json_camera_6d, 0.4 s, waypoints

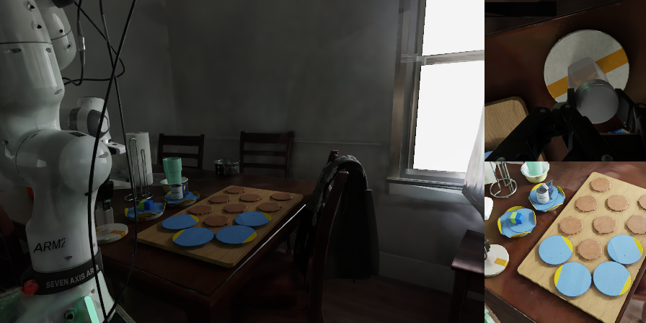R -457 145 971, 3 98 18, -71 -11 69, 45. Camera 437, -4 -98 -21
{"arm": {"position": [-0.457, 0.145, 0.971], "rotation": [-0.702, 0.148, -0.696, -0.711, -0.110, 0.694], "gripper": 0.045}}

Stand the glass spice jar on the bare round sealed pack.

{"arm": {"position": [-0.458, 0.141, 0.975], "rotation": [-0.695, 0.176, -0.697, -0.718, -0.122, 0.685], "gripper": 0.004}}
